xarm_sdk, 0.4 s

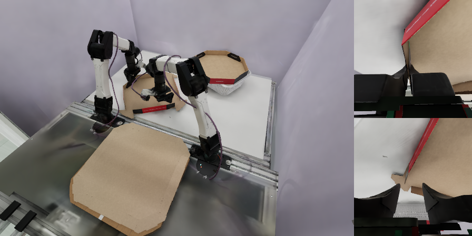R 220 31 69, -3 -1 -100, 48 88 -3, 56. L 326 362 22, -2 3 -100, -15 -99 -2, 6. Camera -439 -318 735, 61 26 -74, 40 -92 0
right.set_servo_cartesian([220.2, 31.1, 69.4, -178.4, -1.3, 151.4])
right.set_gripper_position(553)
left.set_servo_cartesian([325.9, 361.7, 21.8, -178.7, 1.2, -8.5])
left.set_gripper_position(56)

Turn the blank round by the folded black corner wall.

right.set_servo_cartesian([223.5, 27.5, 74.4, -178.6, 0.1, 150.8])
left.set_servo_cartesian([385.0, 337.9, 26.8, -180.4, 1.6, -33.4])
left.set_gripper_position(0)
